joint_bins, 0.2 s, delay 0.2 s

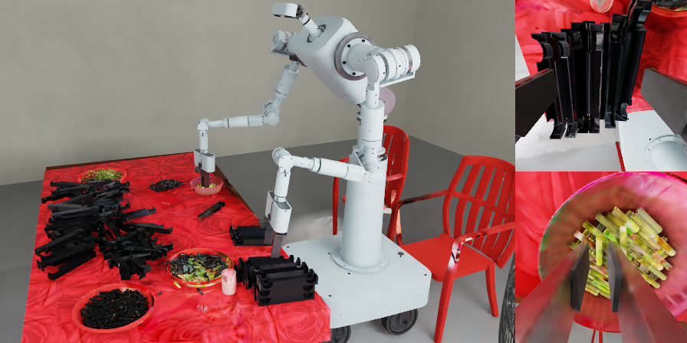R joints 149 -66 -76 -64 20 84 -38, 373 -584 51, 0 1 -100, 26 -96 -1, 18. L joints -124 -104 105 -113 16 97 -1, 374 327 160, 14 -2 -99, -14 -99 0, 88. Camera 927 1671 964, -33 -88 -34, -94 35 0

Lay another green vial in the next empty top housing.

129 128 128 130 128 126 127 48 128 128 128 128 128 128 128 253
